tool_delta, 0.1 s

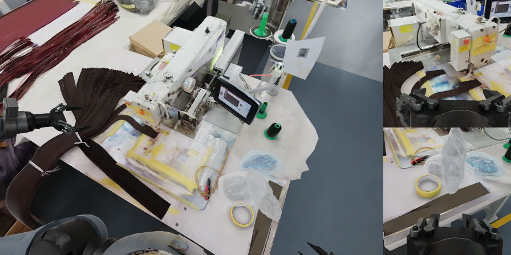R 372 740 -34, -37 70 61, 84 -2 54, 42. L -426 652 426, 68 56 47, 56 1 -83, 103. Camera 862, 0 87 50, 100 0 0

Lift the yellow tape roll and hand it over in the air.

R512479528506497494499
